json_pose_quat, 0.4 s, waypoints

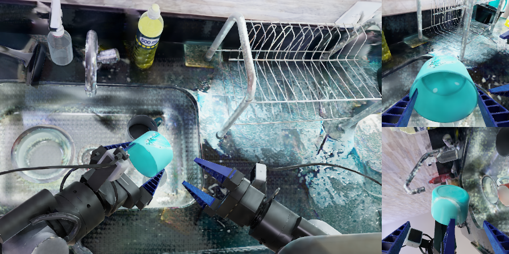R 300 -4 286, 66 74 -15, -25 3 -97, 103. L 337 89 273, 61 -74 -29, -74 -66 12, 83. Camera 147 191 1031, 31 -24 -92, -7 -97 23
{"right": {"position": [0.300, -0.004, 0.286], "rotation": [0.632, -0.676, 0.342, -0.165], "gripper": 0.103}, "left": {"position": [0.337, 0.089, 0.273], "rotation": [0.289, 0.745, -0.297, 0.522], "gripper": 0.083}}

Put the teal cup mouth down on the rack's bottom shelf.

{"right": {"position": [0.302, 0.004, 0.287], "rotation": [0.635, -0.669, 0.355, -0.148]}, "left": {"position": [0.332, 0.077, 0.282], "rotation": [0.299, 0.732, -0.287, 0.542], "gripper": 0.070}}
